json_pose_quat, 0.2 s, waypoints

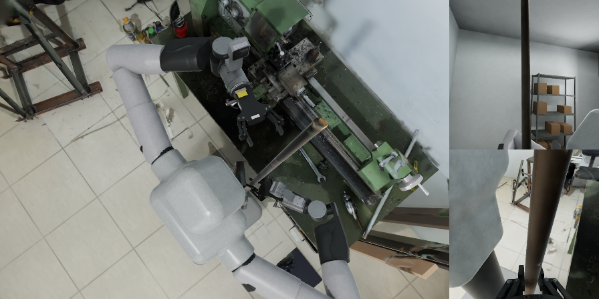R 183 -35 203, -41 81 -42, 90 42 -7, 16. L 233 36 640, -25 -93 25, -96 28 6, 70. Camera 64 -27 1329, 11 13 -99, 79 -62 0
{"right": {"position": [0.183, -0.035, 0.203], "rotation": [0.469, -0.469, -0.701, -0.263], "gripper": 0.016}, "left": {"position": [0.233, 0.036, 0.640], "rotation": [0.644, 0.387, -0.472, 0.461], "gripper": 0.070}}

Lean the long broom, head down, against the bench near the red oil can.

{"right": {"position": [0.183, -0.035, 0.205], "rotation": [0.468, -0.473, -0.698, -0.265], "gripper": 0.000}, "left": {"position": [0.234, 0.036, 0.640], "rotation": [0.644, 0.387, -0.473, 0.461]}}
